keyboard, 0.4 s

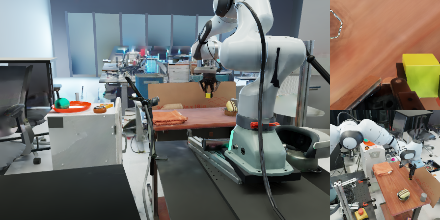R 269 276 1495, 2 100 0, -87 2 49, 29. Camera 374, 0 24 97, 100 0 0

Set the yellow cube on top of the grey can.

> d100 r15 w31 q10 x29
